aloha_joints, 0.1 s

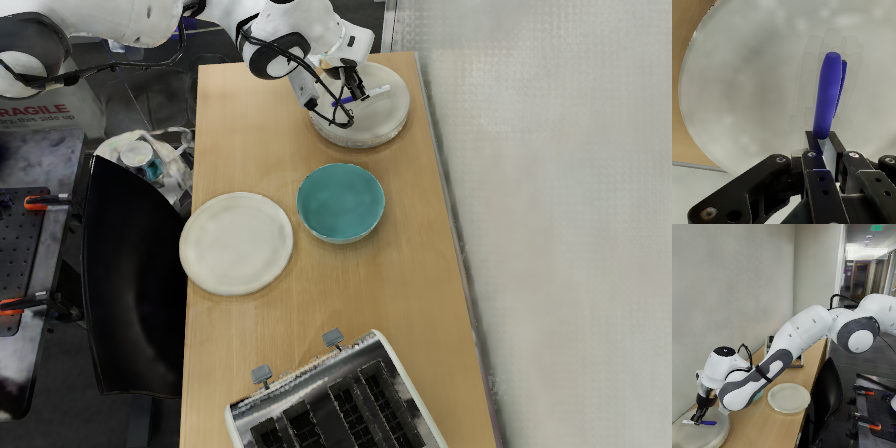R joints 25 72 -4 -58 2 155 5, 802 327 69, 40 13 -91, -28 96 1, 12. Camera 701 -424 926, 3 45 -89, 100 -6 0
[0.430, 1.256, -0.064, -1.017, 0.035, 2.709, 0.094, 0.13]

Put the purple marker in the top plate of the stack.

[0.440, 1.324, -0.069, -0.928, 0.031, 2.668, 0.105, 0.00]
